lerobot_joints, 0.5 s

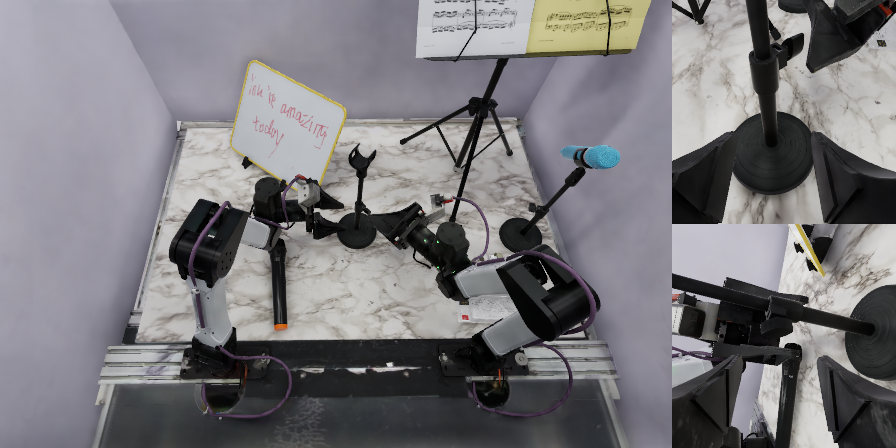R joints 28 88 18 66 -13 66, 304 -65 141, 76 65 -7, 20 -33 -92, 60. L joints -19 113 46 63 67 4, 342 27 106, 7 -100 -4, -100 -7 0, 59. Camera -165 35 949, 50 0 -87, -1 -100 -1
{"right_j1.pos": 27.6, "right_j2.pos": 87.5, "right_j3.pos": 17.8, "right_j4.pos": 65.8, "right_j5.pos": -12.9, "right_j6.pos": 66.3, "right_grip.pos": 71, "left_j1.pos": -19.0, "left_j2.pos": 113.5, "left_j3.pos": 46.0, "left_j4.pos": 62.9, "left_j5.pos": 66.7, "left_j6.pos": 4.0, "left_grip.pos": 70}

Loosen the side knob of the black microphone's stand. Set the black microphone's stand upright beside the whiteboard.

{"right_j1.pos": 23.4, "right_j2.pos": 92.8, "right_j3.pos": 16.9, "right_j4.pos": 75.3, "right_j5.pos": -21.5, "right_j6.pos": 69.9, "right_grip.pos": 71, "left_j1.pos": -18.9, "left_j2.pos": 118.2, "left_j3.pos": 43.9, "left_j4.pos": 73.6, "left_j5.pos": 64.3, "left_j6.pos": -0.2, "left_grip.pos": 70}
